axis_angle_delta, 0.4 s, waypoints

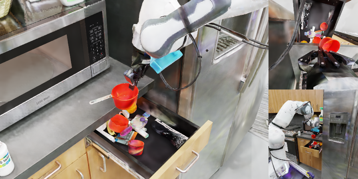R 715 76 86, 16 17 -97, -22 97 13, 6. Camera 101 603 720, 59 -51 -63, -66 -75 0

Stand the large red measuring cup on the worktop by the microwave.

position: 7.5 1.9 -1.0; rotation: 0.94 -0.28 -0.18 0.8; gripper: 0.0
